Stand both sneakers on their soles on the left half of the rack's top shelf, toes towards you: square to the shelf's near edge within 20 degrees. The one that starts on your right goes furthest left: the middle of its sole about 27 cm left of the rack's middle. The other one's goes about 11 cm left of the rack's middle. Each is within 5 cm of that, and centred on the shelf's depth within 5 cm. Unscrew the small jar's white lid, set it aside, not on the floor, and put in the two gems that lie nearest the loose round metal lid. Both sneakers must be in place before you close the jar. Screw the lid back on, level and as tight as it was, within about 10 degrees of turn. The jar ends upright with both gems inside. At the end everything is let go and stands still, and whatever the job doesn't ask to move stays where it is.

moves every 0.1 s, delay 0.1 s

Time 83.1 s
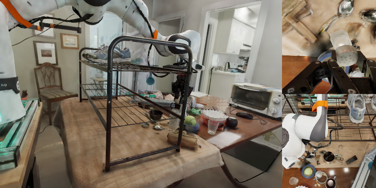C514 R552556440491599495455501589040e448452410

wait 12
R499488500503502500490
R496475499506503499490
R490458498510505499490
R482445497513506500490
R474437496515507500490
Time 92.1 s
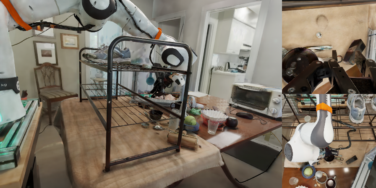C514 R518560481450577540497452588038e450462413

R483534497476523514500
R485532494476523513500
R487529493477522511500
R489526492478521510500
R490523491480520508500
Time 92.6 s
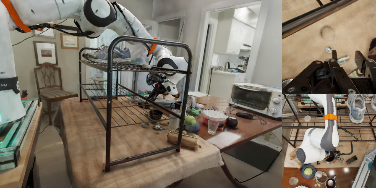C514 R510572481445577533524477594038e449468416

R491520491482518507500
R493516491483517506500
R494514491485516506500
R494514492487513505500
R494516493489511504500
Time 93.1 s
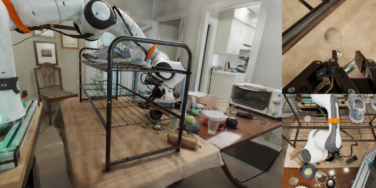C514 R507578480444578529539493592038e448470418

R495518494492509502500
R496519495493507501500
R498514495494506501500
R499508495495505501500
R501504495495505501500
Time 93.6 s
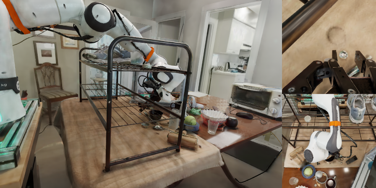C514 R505583480444578529542497591038e448472419

R502501495495505501500
R502501496495505501500
R502501496495505501500
R502501496496504500500
R501501497497503500500
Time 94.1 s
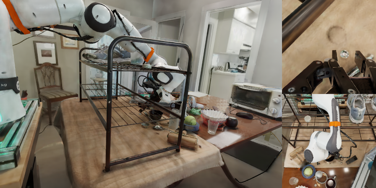C514 R506584480445578528545500589038e448472419

R500501497
R498500498
R498500498
R498499499
R499498499
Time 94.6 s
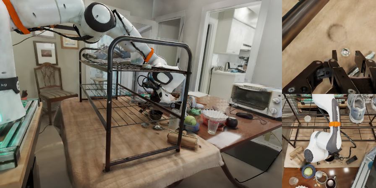C514 R505584479445579528546501589038e447472419

R499497499
R500497499
R500497499
hold
hold
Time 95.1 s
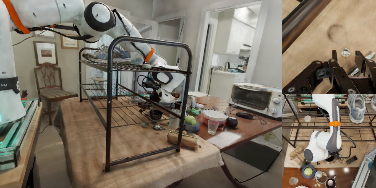C514 R505584479445579528546501589038e447471419

hold
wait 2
R497504503
R494508506
R492511509
R491513511
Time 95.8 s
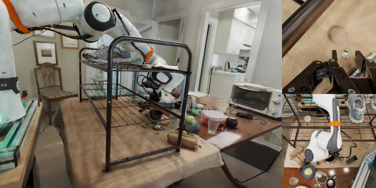C514 R504584480445579527546501589038e447471420

R493514510
R494514510
R496513508
R497513507
R498510506
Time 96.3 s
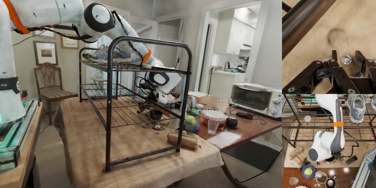C514 R501587481445579526545502589038e446471421

R500508506
R500506506
R501505506
R501505506
R501505506
R501505505
R502504504
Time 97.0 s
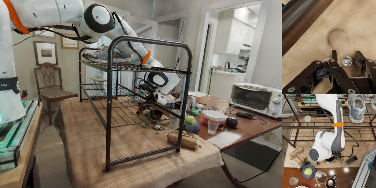C514 R501589482445579526545502589038e446472421

R503502504
R504500503
R503499502
R502499501
hold
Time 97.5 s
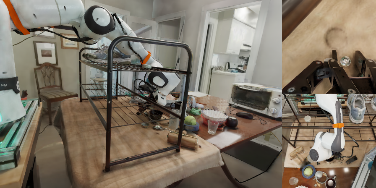C514 R501590483445579528546501589038e446474421

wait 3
R498499499
R498499499
R499499499
R499499499
R499499499
R499499499
hold
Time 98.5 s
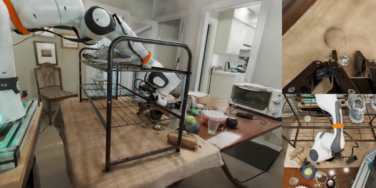C514 R501590483445579528546501589038e446474421

hold
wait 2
R500502500500500500493
R499504500500500500493
R499504500500500500495
R500504500
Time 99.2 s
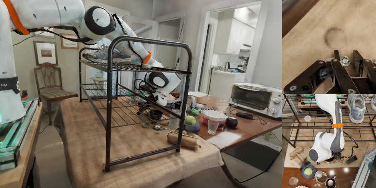C514 R501590483445578528546501589031e446474421

R500504500500500500469
R500504500500500500469
R499504500500500500472
R499504500500500500482
R499504499500500500483
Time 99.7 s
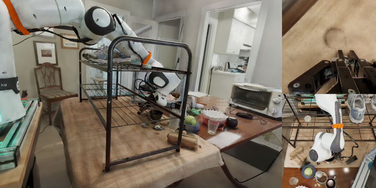C514 R502590483445578529546500589017e447474420

R499504500500500500483
R499504499500500500483
R499504499
R499504499
R499504500
R499504499
R499504499
R499504499
R499504500
R499504499
R499504499
R499504499
R499504499
R499504499
R501498498
R504492497
R509487495
R514482492
R517476491
R517473490
R516472490
R514471490497498499490
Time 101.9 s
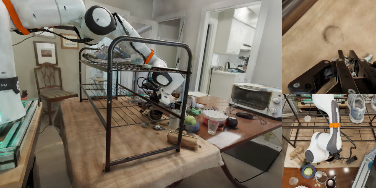C514 R506585481444577531547498588017e448474418

R515471490498493495490
R516471489499488492490
R520470486501481488490
R524469483503476485490
R529471478503473482490
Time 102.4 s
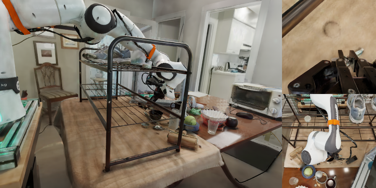C514 R513577479448581526535493593017e449473417

R533472475503472481490
R536475471502471480490
R540477469502471480490
R542477466500472480490
R542476464499472480490
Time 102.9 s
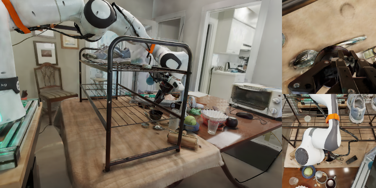C514 R525571470459590515501484599017e449469416

R541473461497475482490
R538471459495477483490
R533469457494481486490
R529469455494483487490
R525470453494486489490
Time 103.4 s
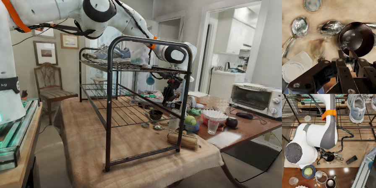C514 R539564456474596503475490596017e449465414

R522471451493489490490
R518474453493491491490
R515476456494492492490
R508485468495493494490
R503493479497494496490
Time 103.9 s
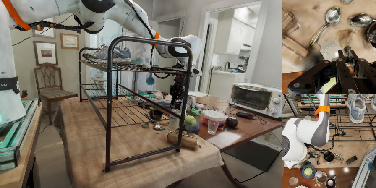C514 R547559441482598496467498594017e449459413

R500499489498495497490
R500502493498496497490
R501502495498496497490
R502503496498496497490
R502500497498496497490
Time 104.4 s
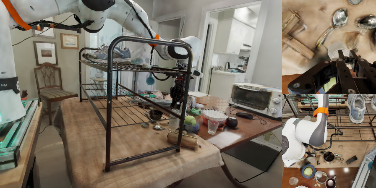C514 R546563438481598495467499594017e449459413

R503497497499496497490
R504494498499496496490
R504493498499496496490
R503492498499496497490
R503492498499496497490
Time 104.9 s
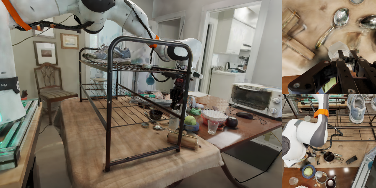C514 R547564438483598494465499594017e449459413

R501492497499496498490
R500492497499498498490
R498493497
R498495498
R498498498
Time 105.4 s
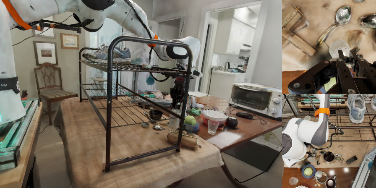C514 R547562438485599493463501593017e448457414

hold
R501501499
R502502500
R502501500
R502501501
R502501501
R502501501
R502501501
R502501501
R502501501
R502501501
R502501501
R502501501
hold
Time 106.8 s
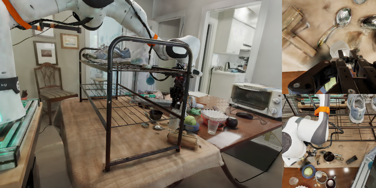C514 R547562438485599493463501593017e448456414

hold
hold
hold
hold
hold
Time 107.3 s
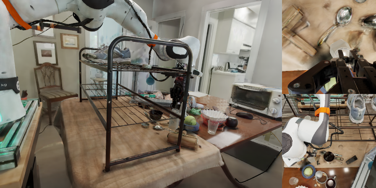C514 R547562438485599493463502593017e448457414

hold
R499499500500500501515
R499500500500500501515
R498500500500500501515
R498500499500500501507
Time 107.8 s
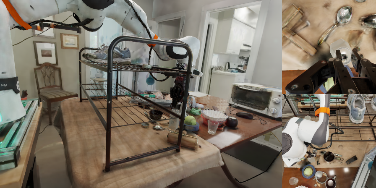C514 R548562438486599492463502593032e448457414

R498500499
R498499499
hold
hold
hold
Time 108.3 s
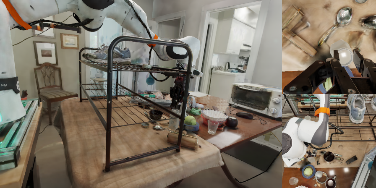C514 R547562438485599492463501593032e448457414

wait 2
R501493506501502500500
R502486512502503499500
R503487527505509499500
R504491541507514499500
R501498551511521501500
R500506555512525502500
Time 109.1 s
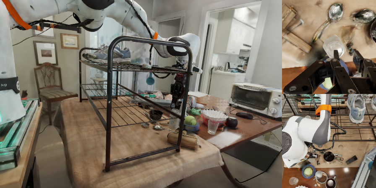C514 R548558446486599498472498596032e448458414

R498513551513529505514
R497516546513531507514
R495516542513533510522
R493514539512533512512
R490512538511534514520
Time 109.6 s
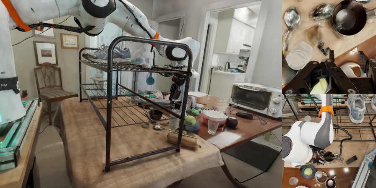C514 R545563464480596521514482597055e450464413

R487511537509534516512
R484511535507534518519
R482511534505534519512
R479511532503533520519
R477510530501533521512
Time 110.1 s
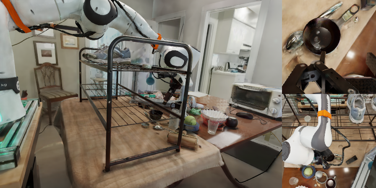C514 R539567474472589535552483584076e451468412

R474510528498532521510
R472510526496531522500
R470510523494528521500
R468511522492527520500
R467512520490524518500
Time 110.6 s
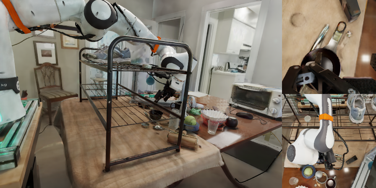C514 R531570483464584542579504561086e450470414

R466513519489523517500
R468512516489521515500
R470511513489519514500
R476513509491515510500
R481515507494511507500
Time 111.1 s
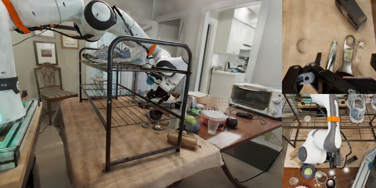C514 R520575489458582539588525540086e448471418

R486518505497508504500
R489520505498506502500
R494517504499505501500
R497512504499505500500
R500508505499505499500
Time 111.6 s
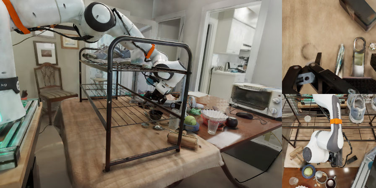C514 R516579489456581538588530537086e447472419

R501505505500505499500
R501504506500505499500
R500504505500504499500
R499504504499503499500
R499503502
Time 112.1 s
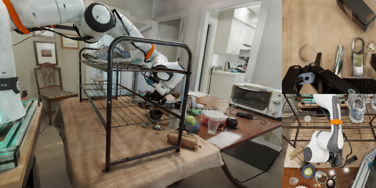C514 R516580490458581540589529535086e447472419

hold
R500499498
R501498497
R500498498
R500497499
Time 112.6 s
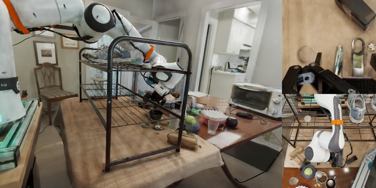C514 R516581490459582539590529533086e447472420

R499497500
R499498500
hold
hold
hold
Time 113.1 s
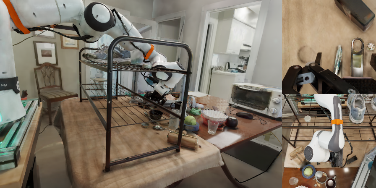C514 R516581491458582539589529534086e446471421

hold
R496504504
R493507509
R490511513
R490514517
R492516517
R494517516
R496517513
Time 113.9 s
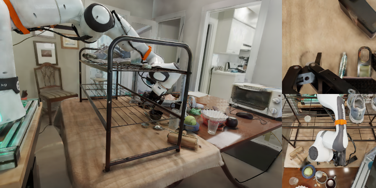C514 R511584495457582538589530535086e445472423

R498516511
R499516509
R500515509
R505513510502504498500
R511511511503505496500
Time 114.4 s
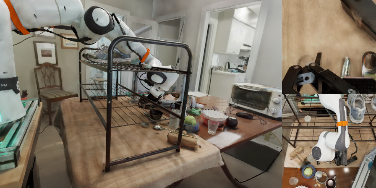C514 R510587496459583538589529534086e444474424

R515509511503505495500
R515508510503505495500
R515508510503505495500
R515508510503505495500
R511508508503504496500
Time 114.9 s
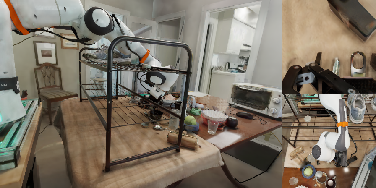C514 R515588498465584542593523530086e444474424

R507508507503503498500
R504500504
R503491502
R508480498500499499492
R512469494499498498492
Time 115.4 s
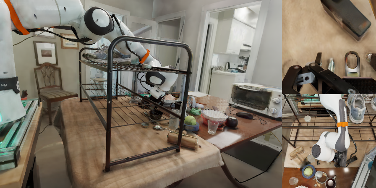C514 R517587499468584543594522528084e444473424

R522468492499497494472
R527472489499496491479
R530484491500495488460
R533495494501495486470
R529506499501496486473
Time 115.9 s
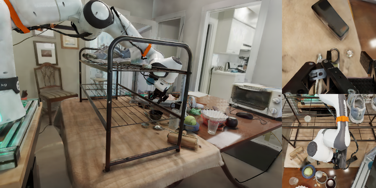C514 R528576497478587544595509529041e444468423

R524513503502496488483
R516513504501496491493
R510512505501497494500
R507510506501497496500
R506507506501497497500
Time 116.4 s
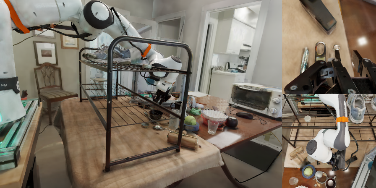C514 R532578497484588544595503530029e444469423

R506507505501497497500
R506507505501497497500
R506506504501498498500
R505504503
R504501501
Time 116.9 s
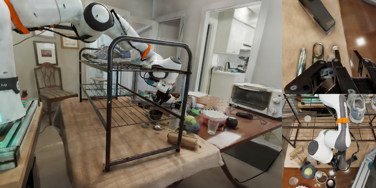C514 R533580498485589544595500532029e444471423

R503499499
R502498499
hold
R498499500
R497500500
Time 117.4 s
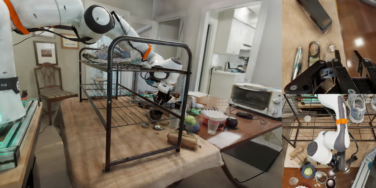C514 R534579498485588545595500532029e445473422

R497500500
R497500499
R497500499
R497500499
R497500499
R497500499
R497500499
R498500499
R498499499
R498499500
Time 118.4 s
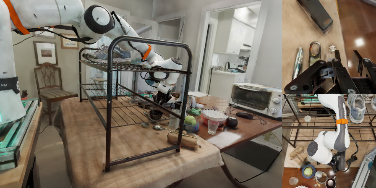C514 R534580498485588545595500532029e445473422

R499498500
R499498500
R500498499
R500498499
R500498499
R491493495499499504529
R481488492499499509529
R471490488497498513540
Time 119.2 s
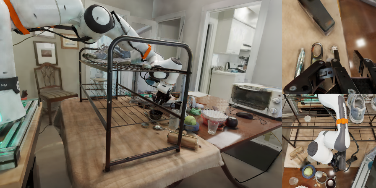C514 R531579498481588544594503534041e445472422

R466494486496499516534
R466501486495500517536
R468507488495501516527
R476514494496501511518
R482518501498502506509
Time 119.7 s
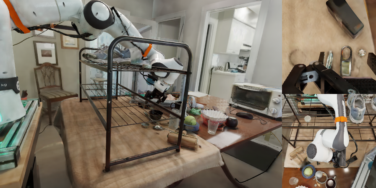C514 R518578494463584539591523536086e445469422

R487522507499502503500
R488524510
R492523511
R496522511
R500520511500503498500
